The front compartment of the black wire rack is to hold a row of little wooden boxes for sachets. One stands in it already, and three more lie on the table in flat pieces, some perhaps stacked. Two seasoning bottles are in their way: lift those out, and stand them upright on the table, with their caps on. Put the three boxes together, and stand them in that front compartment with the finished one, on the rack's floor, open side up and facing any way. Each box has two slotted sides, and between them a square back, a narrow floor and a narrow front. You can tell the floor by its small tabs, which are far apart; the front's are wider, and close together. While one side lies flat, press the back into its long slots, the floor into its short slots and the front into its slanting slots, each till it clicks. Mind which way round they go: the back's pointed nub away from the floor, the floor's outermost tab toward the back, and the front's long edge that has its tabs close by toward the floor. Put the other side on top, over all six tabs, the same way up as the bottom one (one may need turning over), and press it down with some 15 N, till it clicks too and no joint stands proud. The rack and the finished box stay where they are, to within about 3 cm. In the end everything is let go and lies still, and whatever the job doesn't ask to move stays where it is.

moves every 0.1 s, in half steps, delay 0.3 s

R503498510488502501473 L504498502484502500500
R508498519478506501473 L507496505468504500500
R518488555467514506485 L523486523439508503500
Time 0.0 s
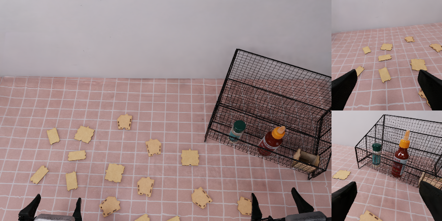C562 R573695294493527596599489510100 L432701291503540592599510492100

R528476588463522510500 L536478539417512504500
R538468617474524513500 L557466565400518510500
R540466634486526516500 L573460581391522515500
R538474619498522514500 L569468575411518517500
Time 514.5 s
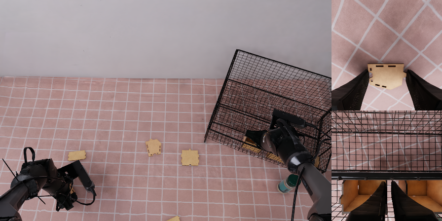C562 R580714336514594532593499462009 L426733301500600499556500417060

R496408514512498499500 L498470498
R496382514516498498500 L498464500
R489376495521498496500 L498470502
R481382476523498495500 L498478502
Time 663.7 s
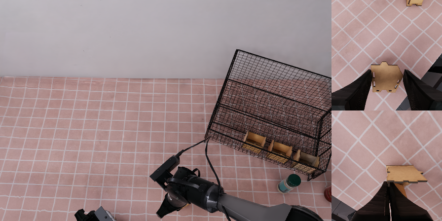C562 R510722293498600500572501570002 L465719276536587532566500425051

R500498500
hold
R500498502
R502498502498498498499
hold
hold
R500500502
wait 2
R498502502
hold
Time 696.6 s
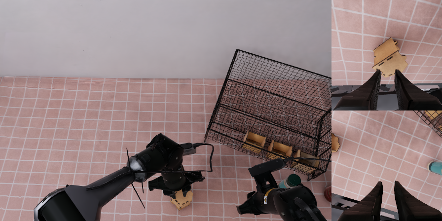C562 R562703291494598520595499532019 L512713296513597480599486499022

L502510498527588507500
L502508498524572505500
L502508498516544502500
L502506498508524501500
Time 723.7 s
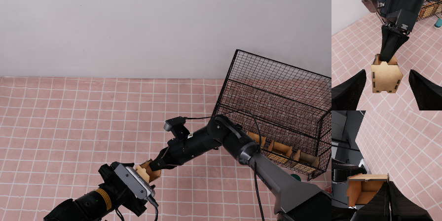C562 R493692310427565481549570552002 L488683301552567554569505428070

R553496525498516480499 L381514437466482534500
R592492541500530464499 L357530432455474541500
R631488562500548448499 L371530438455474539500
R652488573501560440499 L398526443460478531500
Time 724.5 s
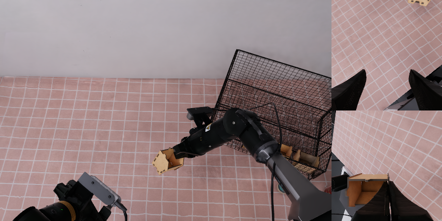C562 R513690320445584497578552535002 L460685287523589539580506440070

R656486573516582448499 L501500492
R658484574520582448499 L501500492
R635484563519570456499 L501500494
R611488552518558464499 L500500496
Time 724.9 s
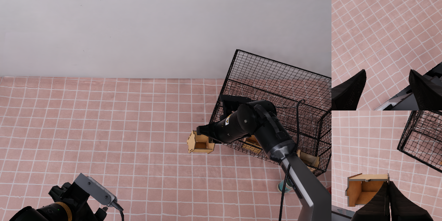C562 R540688332482597518598519496002 L458685286521591537580506441070

R569496532511534479499
R536502518505516489499
R517504510503506494499
R511506507
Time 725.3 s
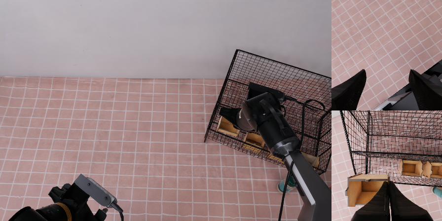C562 R558685340510595529593501464002 L458685285521591536580505440070

R509506507
R509506507
R507506505
R505504505
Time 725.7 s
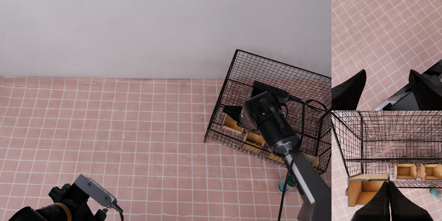C562 R559685340512595530593500462002 L458685285521591536580505440070

R503502504
R502502502
hold
hold
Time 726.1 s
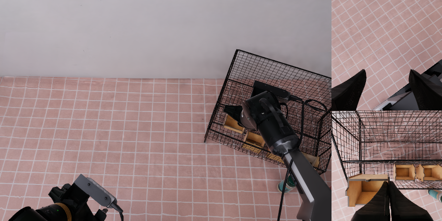C562 R560685341513595530592499462002 L458685285521591536580505440070

hold
hold
R502502504
R503502510
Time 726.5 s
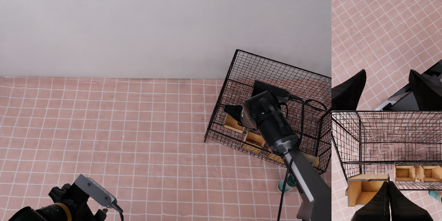C562 R560686341513595530592499462002 L458685285521591536580505440070

R504508519502500502499
R503510525
R502520520
R498532514
R495544507
R496552503
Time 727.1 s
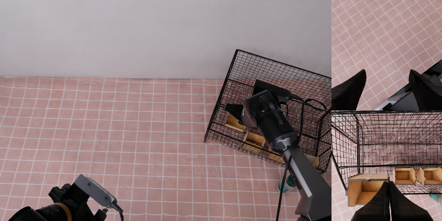C562 R561688344513594530592500460002 L458685285521591536580505440070

R496558503
R496560503
R496562503
R496564502
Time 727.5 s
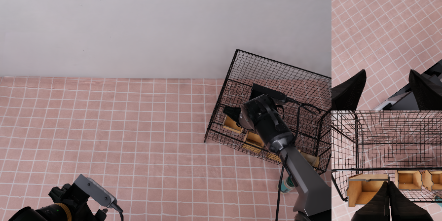C562 R561696344512595530592500461002 L458685285521591536580505440070

R494556501
R494548501502496500499
R494534503
R494526501
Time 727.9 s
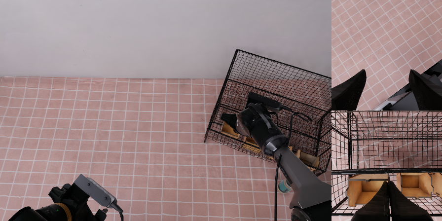C562 R561707344513595530592500461002 L458685285521591536580505440070

R494518501
R494514499
R494508499
R494504499
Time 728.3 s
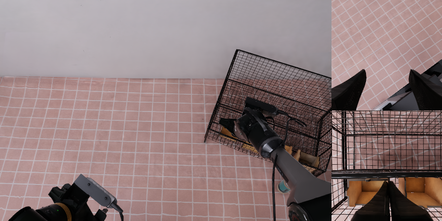C562 R561712344512594531593501462002 L458685285521591536580505440070

R494502499
R494502499
R496502500
hold
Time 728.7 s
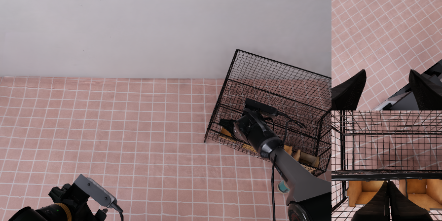C562 R561712344512594531592501462002 L458685285521591536580505440070

R498502500500500500514
R500500500500500500508
hold
R502498500
R504494500
R504492500
R504478500
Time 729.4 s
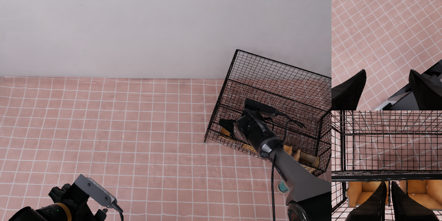C562 R561712345512594531592501462009 L458685285521591536580505440070

R502466500
R502446498
R502430496502502498500
R499408492508502497500
R497396490513500495500
R488400462515498496500
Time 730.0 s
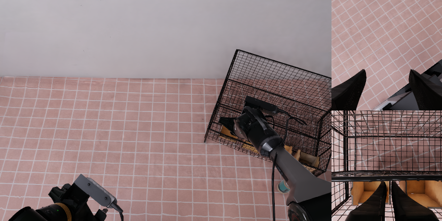C562 R561708345513594531593500462009 L458685285521591536580505440070

R483408438515496494500
R502426430506480497540
R528444433496466498540
R553454446492448497537
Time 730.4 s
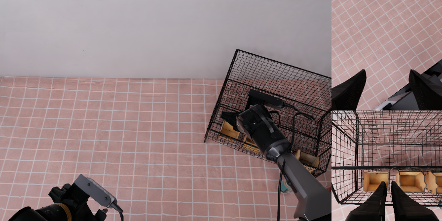C562 R559693341514591539593501464009 L458685285521591536580505440070

R564458451494438499518
R555464460498444500507
R540468469502452500500
R519480480502472500500
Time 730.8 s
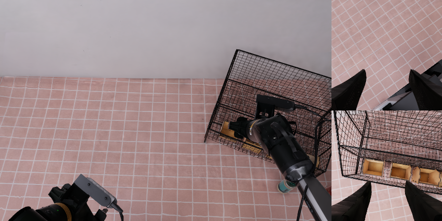C562 R565685333506592539599500486059 L458685285521591536580505440070

R508488487502486500500
R501492490500494502500
R501492490
R501492492
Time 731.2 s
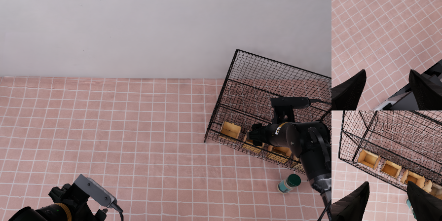C562 R570682330498591540600499507060 L458685285521591536580505440070

R501492492
R501492494
R500494496
hold
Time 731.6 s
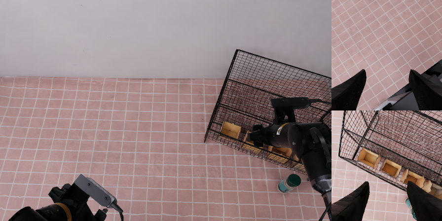C562 R570682330497592540600500507060 L458685285521591536580505440070

hold
hold
hold
hold
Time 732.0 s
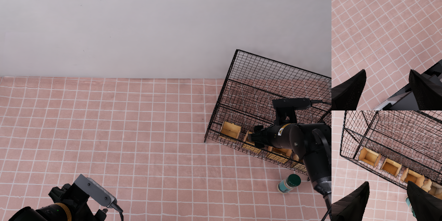C562 R570681329497592540600501507060 L458685285521591536580505440070

hold
hold
hold
hold
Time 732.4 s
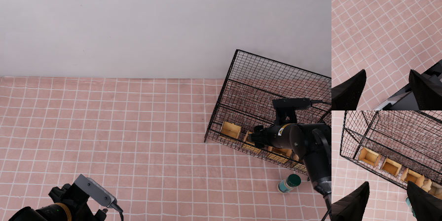C562 R570681329497592540600501507060 L458685285521591536580505440070

hold
hold
hold
hold
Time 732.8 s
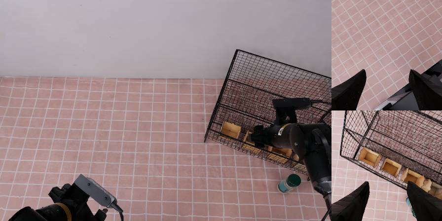C562 R570681329497592540600501507060 L458685285521591536580505440070

hold
hold
hold
hold
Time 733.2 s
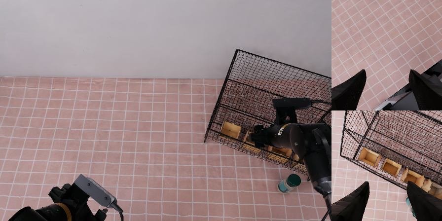C562 R570681329497592540600501507060 L458685285521591536580505440070

done
